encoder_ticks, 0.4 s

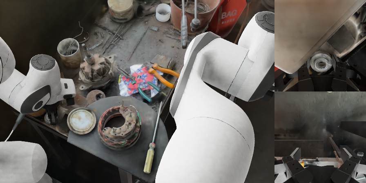R joints -16 -17 14 -134 5 117 41, 455 -232 306, -1 0 -100, -100 0 1, 85. L joints 29 0 -8 -172 28 164 -5, 260 322 24, -13 9 -99, -73 -68 4, 47. Camera -29 -182 1102, 43 22 -88, 45 -89 0
1866,1854,2212,525,2100,3379,2513,85,2374,2043,1955,96,2370,3917,1994,47

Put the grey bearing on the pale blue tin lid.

1866,1854,2212,525,2100,3379,2513,85,2330,1915,1943,76,2189,3807,2130,6
